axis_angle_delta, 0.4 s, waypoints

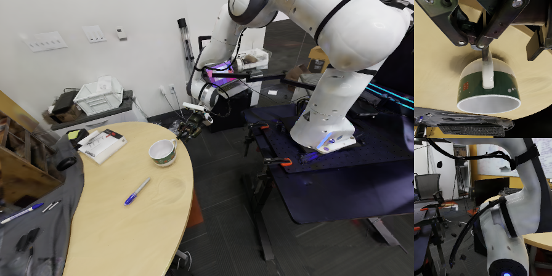R 558 -155 53, 58 78 -23, -80 60 2, 54. Camera 422 375 558, 1 -71 -70, -99 9 -10

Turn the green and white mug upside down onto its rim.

position: 0.7 -0.5 1.1; rotation: 0.23 -0.91 0.34 2.2; gripper: 5.4
